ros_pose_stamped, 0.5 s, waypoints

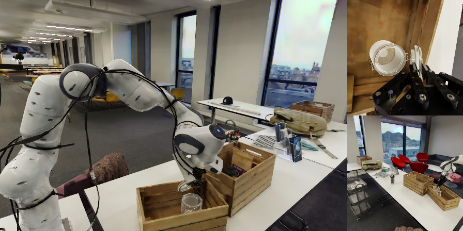R 556 -134 180, 7 48 -88, 11 87 48, 15. Camera 22 -729 705, 57 78 -26, 81 -59 3
pose: {position: {x: 0.5556, y: -0.1343, z: 0.1797}, orientation: {x: 0.063, y: 0.966, z: 0.249, w: 0.017}}
gripper: {position: 0.0153}

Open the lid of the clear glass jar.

pose: {position: {x: 0.5395, y: -0.1246, z: 0.1925}, orientation: {x: 0.095, y: 0.992, z: 0.081, w: 0.006}}
gripper: {position: 0.0003}
